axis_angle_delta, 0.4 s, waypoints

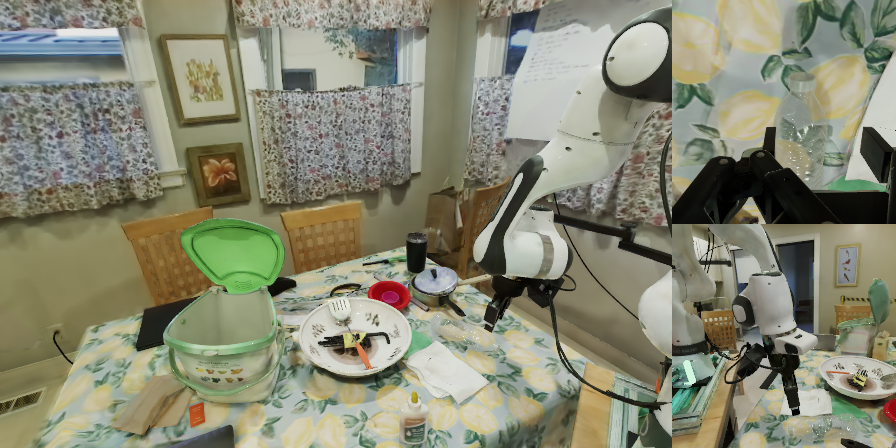R 340 -255 118, 15 -2 -99, 8 100 -1, 65. Camera 161 560 711, 63 -69 -36, -76 -65 -6

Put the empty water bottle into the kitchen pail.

position: -2.5 -0.6 -0.1; rotation: 0.85 -0.53 0.04 0.6; gripper: 6.5
